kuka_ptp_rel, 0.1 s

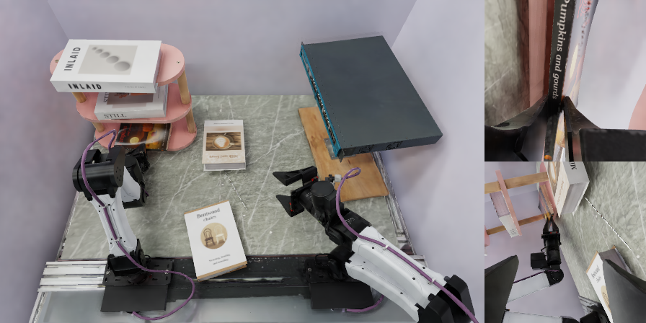R joints 36 38 18 -6 9 95, 224 -129 163, 81 40 -43, -39 -18 -90, 88. L joints 7 120 29 75 -11 -93, 441 359 48, 91 31 -28, 26 10 96, 16. Camera -179 8 966, 52 -2 -85, -2 -100 2

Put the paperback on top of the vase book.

R: GRIP(88.1)
L: PTP_REL {A1 0.04, A2 -3.31, A3 -1.34, A4 -2.06, A5 -0.01, A6 0.00}
L: GRIP(0.0)
